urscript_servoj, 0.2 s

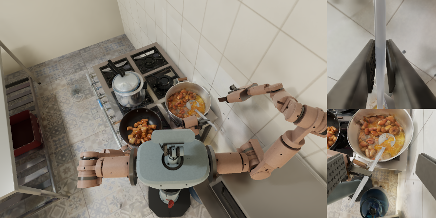R joints 74 82 61 111 47 50 -92, 417 -356 466, 42 38 -83, 55 -83 -10, 82. L joints -103 -110 -43 58 -101 -21 -20, 374 -287 224, 32 -95 -4, -58 -16 -80, 10. Camera -199 32 1391, 51 0 -86, -3 -100 -2
servoj([1.2846, 1.4324, 1.0691, 1.9290, 0.8128, 0.8683, -1.6038]) # right
rq_move(0) # right
servoj([-1.8039, -1.9256, -0.7456, 1.0098, -1.7699, -0.3727, -0.3537]) # left
rq_move(223) # left

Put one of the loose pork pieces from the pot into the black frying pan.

servoj([-1.8050, -1.9309, -0.7699, 0.9755, -1.8016, -0.3984, -0.2779]) # left
rq_move(255) # left
